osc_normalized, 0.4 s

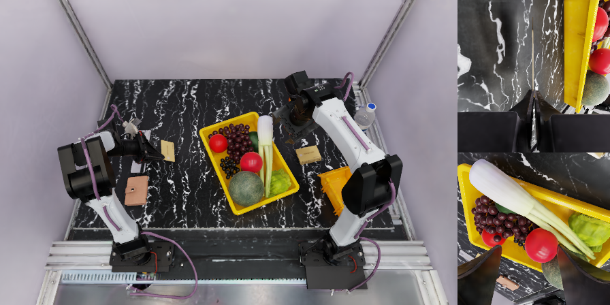R 355 -156 199, 35 1 -94, -78 -56 -29, 65. L 343 281 59, 38 -72 -59, 7 -61 79, 0. Camera -172 14 963, 50 1 -86, 0 -100 -1

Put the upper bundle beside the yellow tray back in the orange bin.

[0.065, -0.397, -0.204, -0.128, 0.210, -0.349, -0.50, -0.002, 0.004, -0.077, -0.029, 0.003, -0.001, 1.00]
